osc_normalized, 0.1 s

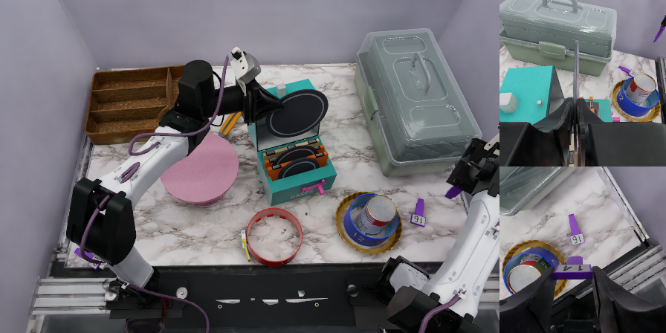R 183 -428 261, 53 -36 -77, -55 -84 1, 38. L 361 -25 319, 25 -97 -3, -96 -25 11, 3. Camera -156 38 956, 48 0 -88, -1 -100 -1

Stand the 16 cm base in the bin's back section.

[0.000, 0.000, 0.000, 0.000, 0.000, 0.000, 1.00, -0.001, 0.000, 0.005, -0.005, -0.004, -0.002, 1.00]
